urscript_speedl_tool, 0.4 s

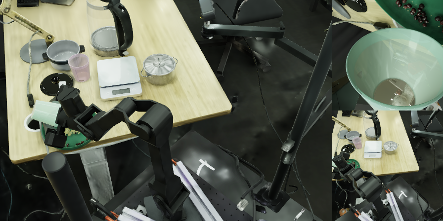R -367 913 796, -74 39 55, -26 59 -77, 66. Camera 1010, 0 75 66, 100 0 0

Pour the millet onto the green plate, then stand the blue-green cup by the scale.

speedl(in_tool([0.001, 0.003, 0.001, 0.01, 0.00, 0.10]), a=5)
rq_move(75)
